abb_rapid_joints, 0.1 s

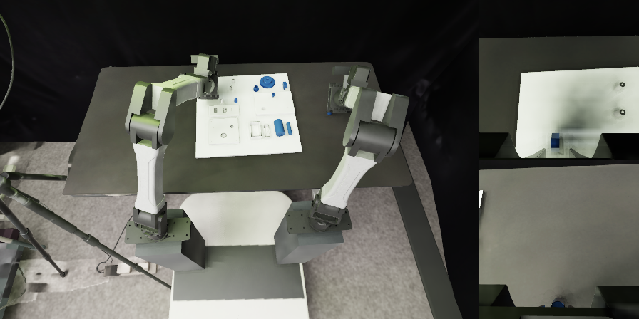R joints -20 104 61 -7 -10 -11, 408 -378 38, 66 -6 -75, -9 -100 -1, 28. L joints -21 125 89 -12 -12 -13, 511 86 27, 69 -4 -73, -6 -100 -1, 28. Camera -192 2 830, 46 -2 -89, -6 -100 -1
T_ROB_R: MoveAbsJ [-20.2,104.0,61.1,-6.9,-10.2,-10.9], vmax, fine, tool0;
T_ROB_R: g_MoveTo 28.4;
T_ROB_L: MoveAbsJ [-20.7,125.3,89.1,-11.6,-12.2,-12.5], vmax, fine, tool0;
T_ROB_L: g_MoveTo 28.3;

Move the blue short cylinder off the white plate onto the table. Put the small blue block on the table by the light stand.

T_ROB_R: MoveAbsJ [-20.0,97.7,66.2,-17.1,-10.2,-10.8], vmax, fine, tool0;
T_ROB_R: g_MoveTo 28.2;
T_ROB_L: MoveAbsJ [-20.3,126.3,90.0,-9.5,-12.5,-12.3], vmax, fine, tool0;
T_ROB_L: g_MoveTo 28.0;
